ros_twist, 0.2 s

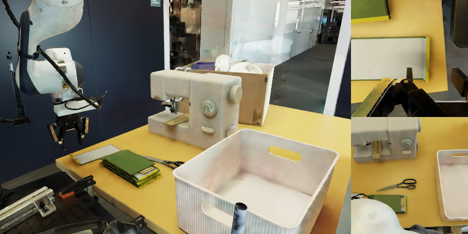R 375 348 71, 0 -2 -100, -100 1 0, 57. Camera 73 -566 493, 63 70 -33, 75 -66 0

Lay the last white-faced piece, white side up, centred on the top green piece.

twist: {linear: {x: 0.000, y: 0.000, z: 0.000}, angular: {x: -0.01, y: -0.02, z: 0.01}}
gripper: {position: 0.057}
